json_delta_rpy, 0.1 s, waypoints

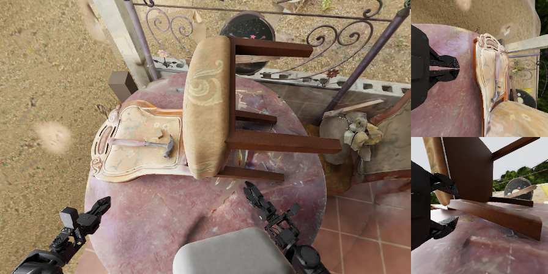R 378 -111 71, 82 55 -13, -16 1 -99, 64. L 309 522 76, 81 -14 -58, -17 -99 0, 0. Camera 158 11 960, 47 7 -88, 3 -100 -6

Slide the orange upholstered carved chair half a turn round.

{"right": {"position": {"x": 21.3, "y": 29.5, "z": -3.9}, "rotation": {"roll": -0.5, "pitch": 1.1, "yaw": -1.3}, "grip": 0.71}, "left": {"position": {"x": -0.1, "y": 0.8, "z": 0.1}, "rotation": {"roll": 0.5, "pitch": 0.4, "yaw": 0.1}}}
